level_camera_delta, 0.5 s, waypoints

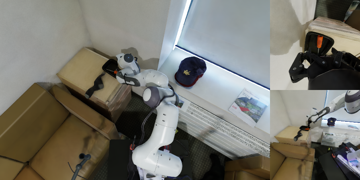R -140 1270 844, -27 91 31, -38 20 -90, 89. Camera 1365, 0 89 46, 100 0 0

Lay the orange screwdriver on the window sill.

R490529509499504502462
